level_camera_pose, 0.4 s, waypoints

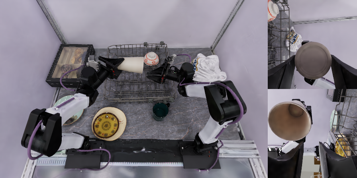R 66 643 455, -94 -2 34, 0 100 5, 30. L -84 589 486, 56 2 83, 9 -100 -4, 67. Camera 853, -2 87 49, 100 3 0
R516661364406498534500600505030 L479647371556502583509400496067

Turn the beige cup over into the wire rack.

R514667352404515523521594528035 L480649388560518578544411487026
